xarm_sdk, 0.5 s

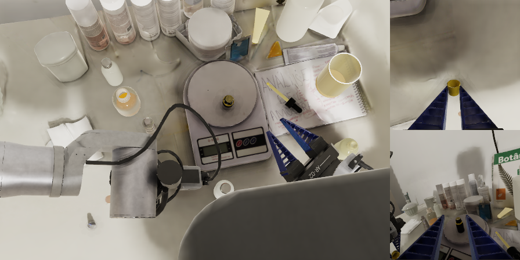R 282 -141 151, 84 52 16, 54 -80 -26, 39. L 224 127 17, 1 0 -100, -100 8 -1, 20. Camera 139 37 895, 21 -3 -98, -16 -99 0
right.set_servo_cartesian([281.7, -141.0, 151.4, -57.2, -72.3, -89.9])
right.set_gripper_position(318)
left.set_servo_cartesian([223.8, 127.2, 16.8, -179.6, 0.0, -94.6])
left.set_gripper_position(169)

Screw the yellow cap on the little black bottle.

right.set_servo_cartesian([281.8, -140.9, 151.6, -57.4, -72.3, -89.7])
right.set_gripper_position(310)
left.set_servo_cartesian([236.3, 111.5, 35.8, -181.2, -1.7, -91.4])
left.set_gripper_position(0)
